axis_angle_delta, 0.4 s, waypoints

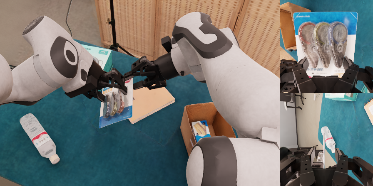R 530 150 274, -37 77 -53, 21 -49 -85, 45. L 468 186 256, 21 -49 -85, -35 77 -53, 71. Camera -1 -119 1001, 55 25 -80, 42 -91 0

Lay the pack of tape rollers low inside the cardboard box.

right position: -0.1 0.2 0.2; rotation: 0.78 -0.56 -0.28 1.0
left position: 0.0 0.0 0.0; gripper: 3.0
